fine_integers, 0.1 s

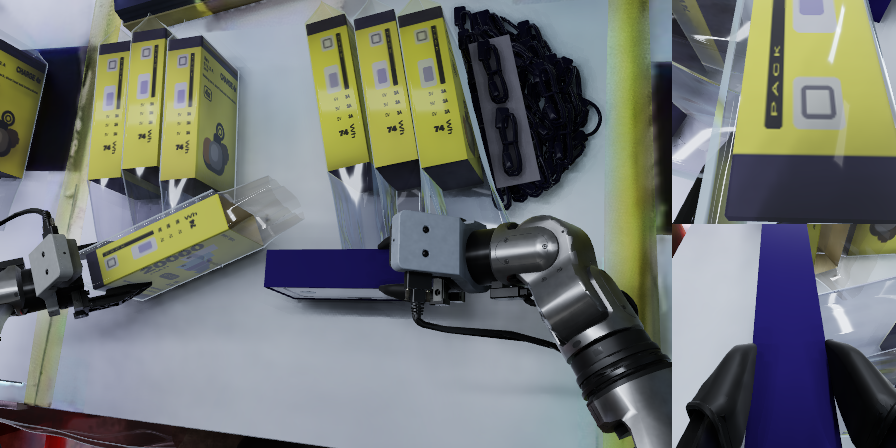R 235 -67 98, -6 89 -45, 100 4 -4, 38. L 227 242 55, 34 -75 -57, -90 -43 2, 43. Camera 150 -196 717, 19 28 -94, 8 -96 -27
23452,-6710,9771,-15148,-15416,-8906,3755,22710,24200,5547,20421,-12762,10462,4343

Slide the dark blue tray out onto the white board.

24257,-6759,9797,-15338,-15358,-9248,3152,22966,24197,5631,20476,-12615,10799,3741
